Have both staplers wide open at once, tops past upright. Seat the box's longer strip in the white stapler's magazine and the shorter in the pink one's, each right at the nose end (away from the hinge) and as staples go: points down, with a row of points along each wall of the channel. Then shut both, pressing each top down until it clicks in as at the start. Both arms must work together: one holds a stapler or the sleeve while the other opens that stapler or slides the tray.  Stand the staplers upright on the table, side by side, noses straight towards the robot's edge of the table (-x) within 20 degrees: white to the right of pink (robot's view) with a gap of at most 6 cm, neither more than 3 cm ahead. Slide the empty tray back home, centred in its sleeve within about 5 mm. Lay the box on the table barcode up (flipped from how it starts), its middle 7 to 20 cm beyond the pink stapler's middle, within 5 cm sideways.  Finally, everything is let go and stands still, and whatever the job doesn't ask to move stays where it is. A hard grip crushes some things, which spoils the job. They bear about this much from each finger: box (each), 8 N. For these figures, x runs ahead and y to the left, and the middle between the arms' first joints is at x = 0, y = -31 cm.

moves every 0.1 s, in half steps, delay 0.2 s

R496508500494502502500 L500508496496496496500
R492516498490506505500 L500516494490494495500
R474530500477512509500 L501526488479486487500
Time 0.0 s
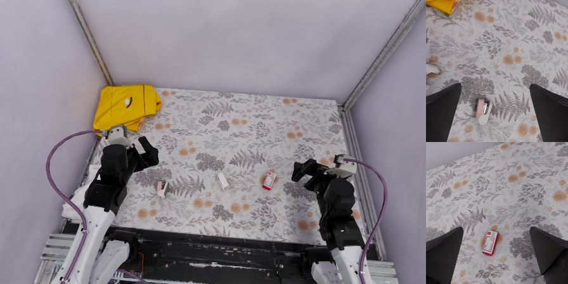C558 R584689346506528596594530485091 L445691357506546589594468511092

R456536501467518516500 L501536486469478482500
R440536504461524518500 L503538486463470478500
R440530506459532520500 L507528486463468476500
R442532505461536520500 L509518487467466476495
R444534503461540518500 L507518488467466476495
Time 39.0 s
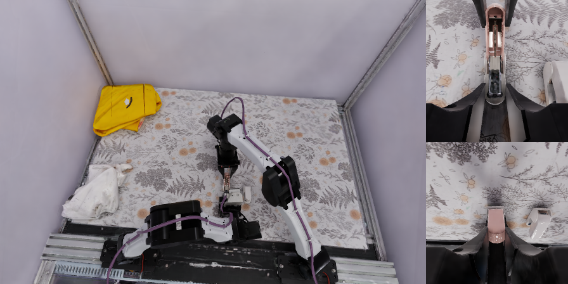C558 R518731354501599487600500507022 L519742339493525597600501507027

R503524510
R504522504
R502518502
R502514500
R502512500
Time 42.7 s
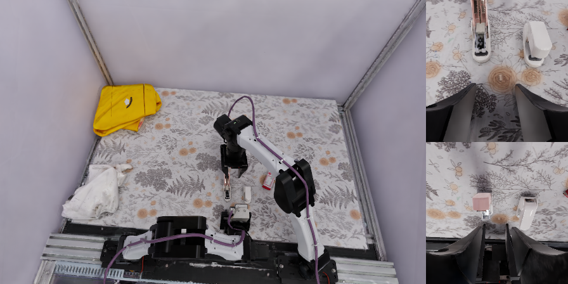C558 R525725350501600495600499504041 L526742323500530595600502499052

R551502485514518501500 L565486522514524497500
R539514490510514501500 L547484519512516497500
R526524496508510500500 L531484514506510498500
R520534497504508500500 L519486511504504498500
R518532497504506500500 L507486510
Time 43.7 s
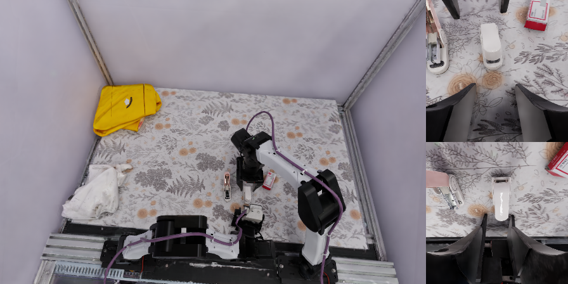C558 R537727339500600498600500496041 L538742325516528595598501482052

R508516502 L498488506506496498500
R506512506 L498488504506498498500
R502508508 L498488504506498498500
R501506510 L500490502
R502506508 L500492502
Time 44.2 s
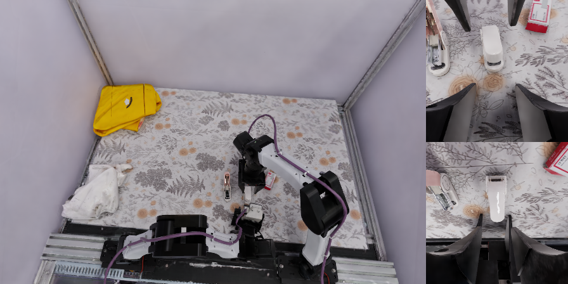C558 R539729338500600498600500496041 L538742325516527595599502483052

R502506506 L500494500
R502506506 L502496500
R500504504
hold
hold
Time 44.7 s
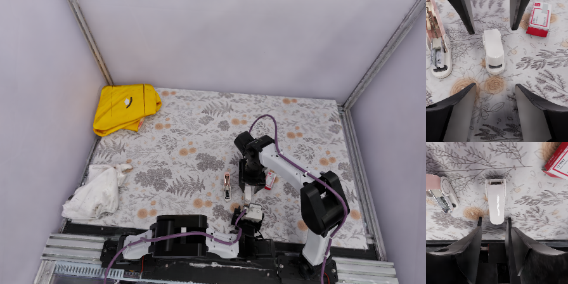C558 R539729339500600499600500495041 L538741326515525596599501484052

hold
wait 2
R500512504502498498500 L500500504498498498500
R497524510506496498500 L501502510498496498500
R500548506512494497500 L501504524498490498500
R504568500518490497500 L504508538498484498500
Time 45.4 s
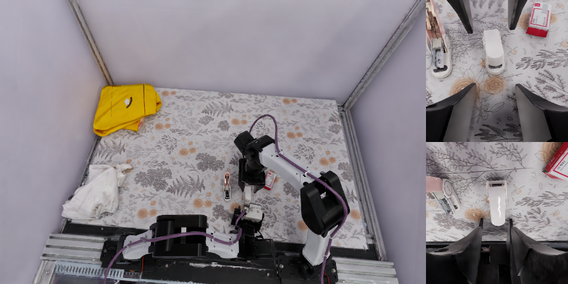C558 R539730339499600500600501494041 L538741326515525596599501484052

R504556498514492497500 L509508546498482498500
R494526508514492499500 L507516546500482500500
R483500521514492503500 L496524540500486506500
R485494517512492503500 L496524536500488506500
R488496509508492502500 L497518524500492506500
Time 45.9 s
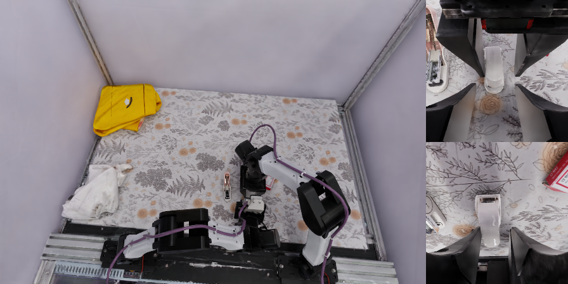C558 R541739338501600503600499494041 L540739333508525596600498492052

R492496504506494500500 L501512514500494504500
R494498502504494498500 L500512504
L500512500
L500514500
L502514500
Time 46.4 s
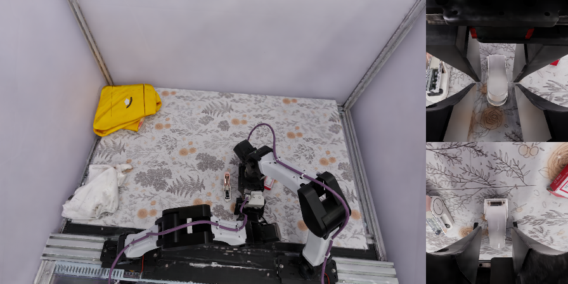C558 R540739340500600508600500496041 L539740337504525597600499496052

L502514500
L500510500
R500500500498500500474 L498504500500500500462
R500500500498500500474 L500500500498500500462
R498500500498500500481 L500500498498500500472
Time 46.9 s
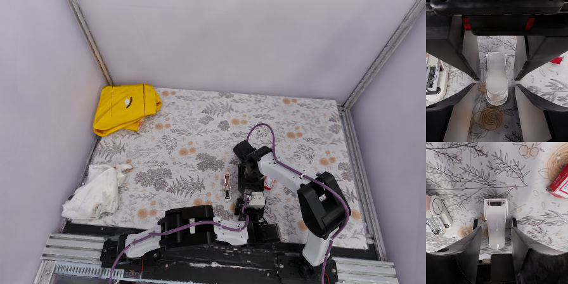C558 R540739340501600508600500497039 L539742337503525597600501497048

R502500500498500500494 L498500498498500500489
R502500500498500500494 L500500500498500502489
R502500500500500500494 L500500500500500502489
R502498496494500500504
R504496494490500501500
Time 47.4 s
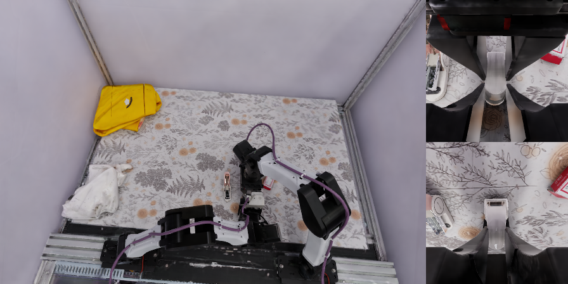C558 R539738340500600508600500497022 L539742337502525597600500497027

R506490494478500501500
R502488494468500502500 L500504498
R500490502456502501500 L500510496
R500492506450502501500 L500512496494504502490
R500494504462502502500 L500512496494504502490
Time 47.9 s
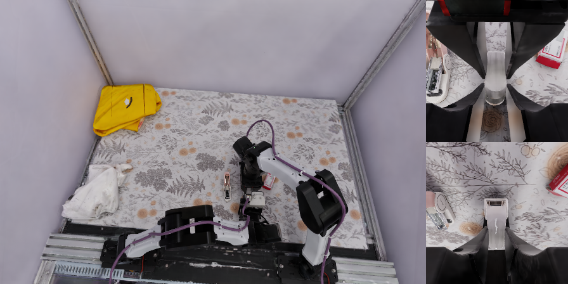C558 R539736340500600501600500499022 L539740337501522597600500499027

R502498500476504503500 L500512494494504502490
R506498492488504503500 L502510492494504502490
R502496496494504502500 L502508492
R502498496494504502500 L502508492
R502498496494504502514 L500508492
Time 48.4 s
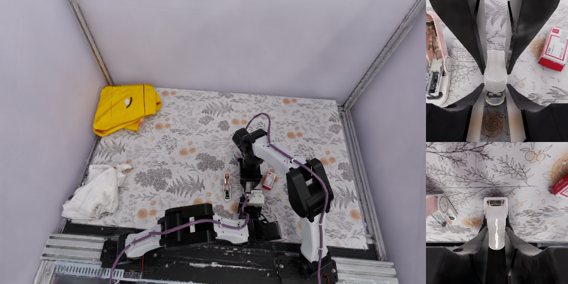C558 R539736342500599485600500500022 L539741339501524597600500499027

R502498498496504500512 L500508494
R500500498496504500509 L498504496
R500504494 L496498502
R499508490 L496498502
R500508492 L496498502
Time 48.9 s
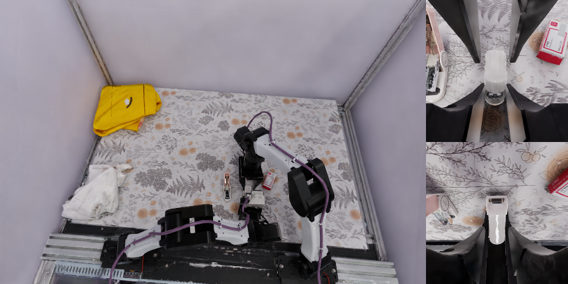C558 R539735343499599485600500498033 L539742337502526597600500497027

R498512498502500498500 L496498502
R498516504508500498500 L496498502
R496520504522500499500 L496498502
R498524506536502498500 L496498502
R498516502542502500500 L496498502
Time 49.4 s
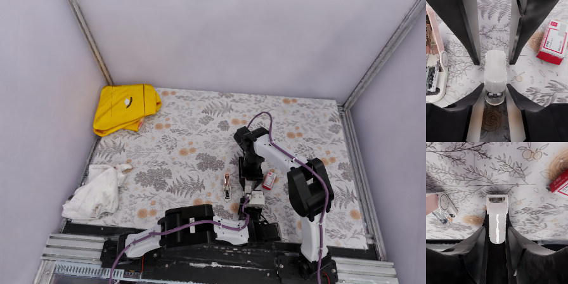C558 R539736342499599484600501498033 L539742337502526597600500497027

R489494511548500501500 L496498502
R487486517548500503500 L496498502
R491492513544500501500 L496498502
R493496512534502502500 L498498502
R495496514526502500500 L498498502
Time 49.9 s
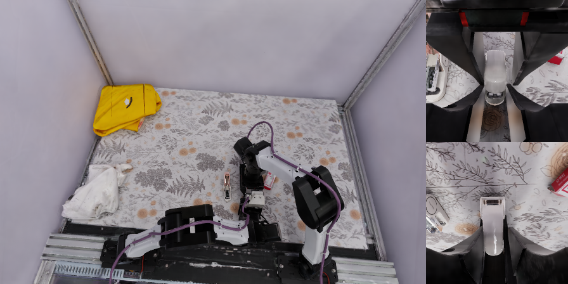C558 R540739339500600498600500498033 L539742337503526597600500497027

R495494512518500501500
R497494510514500499500 L498498502
R496492508512500499500
R496492506512500499500
R496492506510500499500
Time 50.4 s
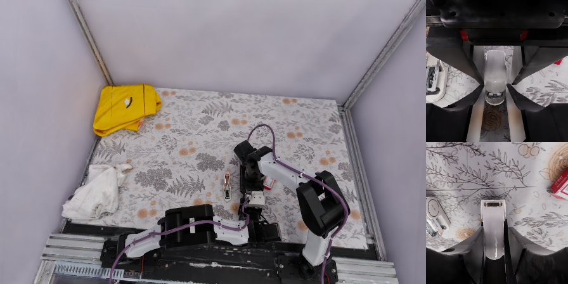C558 R540740339500600506600500497033 L539742337502526597600500497027

R496492506508500502500
R496494506
R498498506
hold
hold
